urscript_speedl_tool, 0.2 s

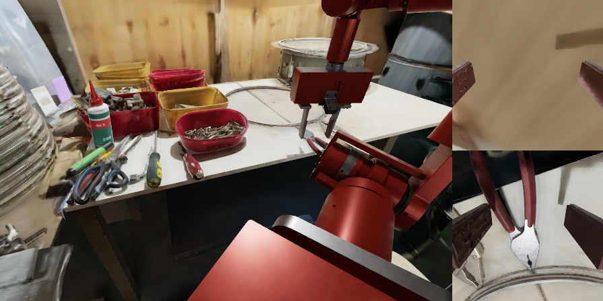R 241 287 512, 0 100 5, -100 0 -3, 65. L -493 234 -291, 2 100 1, -59 2 -81, 94. Base. Head -54 34. Camera 329, 0 56 83, 100 0 0

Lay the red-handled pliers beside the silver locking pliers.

speedl(in_tool([0.008, 0.000, -0.037, 0.00, 0.00, -0.03]), a=5) # right
rq_move(0) # right
speedl(in_tool([0.000, 0.000, 0.000, 0.00, 0.00, 0.00]), a=5) # left
rq_move(0) # left
set_base([0.000, 0.000, 0.00])
set_head([0.00, 0.00])
